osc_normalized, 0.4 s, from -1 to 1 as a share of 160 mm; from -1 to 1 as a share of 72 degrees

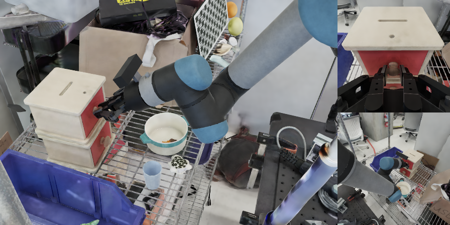R 754 31 173, 82 6 -57, 7 -100 0, 22. Camera 370 570 741, 27 -69 -67, -93 -36 0

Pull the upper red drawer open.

[-0.327, -0.026, 0.006, 0.000, 0.000, 0.000, 0.99]
